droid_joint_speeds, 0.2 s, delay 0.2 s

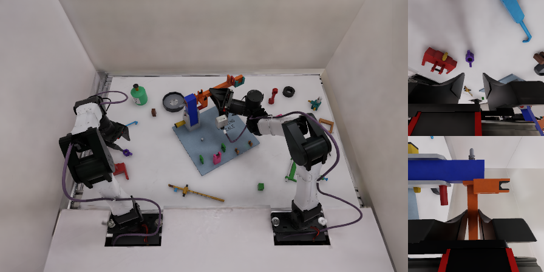R joints 24 117 66 51 -49 -91, 464 14 196, 30 95 0, 0 0 100, 24. L joints 20 103 78 -62 2 -46, 303 382 79, 4 -2 -100, 91 -41 5, 50. Camera -169 41 950, 50 1 -87, -1 -100 -1

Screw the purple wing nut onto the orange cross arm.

[0.00, 0.00, 0.00, 0.00, 0.00, 0.00, 1.00, 0.00, 0.01, 0.01, -0.01, -0.01, 0.02, 0.46]
